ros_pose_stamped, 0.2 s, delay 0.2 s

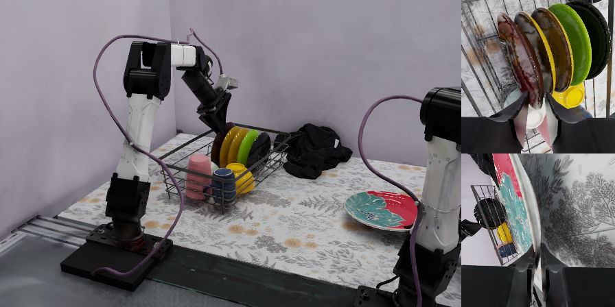R 264 -300 39, 72 51 -47, -37 -30 -88, 6. L 450 264 153, 34 -47 -82, -36 -87 35, 22. Camera -684 -224 579, 86 35 -38, 37 -93 0
right_pose: {position: {x: 0.2645, y: -0.3004, z: 0.0385}, orientation: {x: -0.769, y: 0.383, z: -0.243, w: 0.451}}
right_gripper: {position: 0.0063}
left_pose: {position: {x: 0.4501, y: 0.2637, z: 0.1528}, orientation: {x: 0.942, y: -0.141, z: 0.211, w: 0.218}}
left_gripper: {position: 0.0221}

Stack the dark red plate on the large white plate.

right_pose: {position: {x: 0.2644, y: -0.3004, z: 0.0385}, orientation: {x: -0.768, y: 0.384, z: -0.243, w: 0.451}}
right_gripper: {position: 0.0000}
left_pose: {position: {x: 0.4469, y: 0.2618, z: 0.1469}, orientation: {x: 0.943, y: -0.142, z: 0.201, w: 0.224}}
left_gripper: {position: 0.0215}
